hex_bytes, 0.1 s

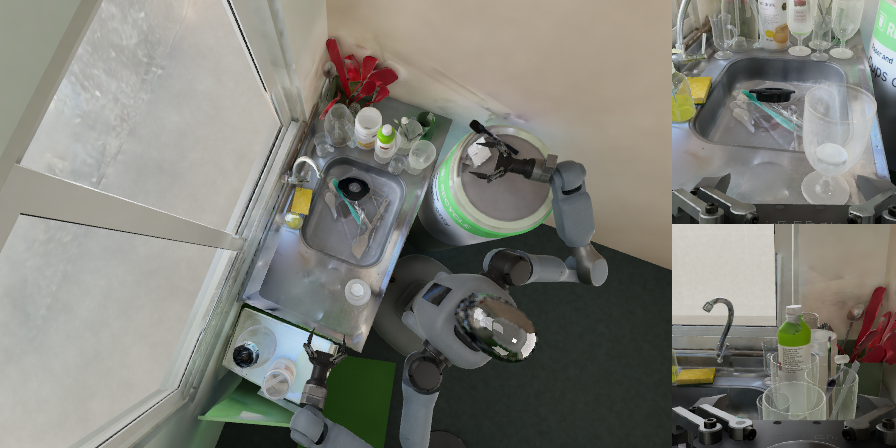R 451 1187 383, -93 24 28, 29 1 96, 103. L -40 1248 -206, 21 53 82, 97 0 -24, 102. Camera 1454, -1 99 13, 100 1 0

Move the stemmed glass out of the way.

8008008008008008000008A786A8FC78A7FA85C002
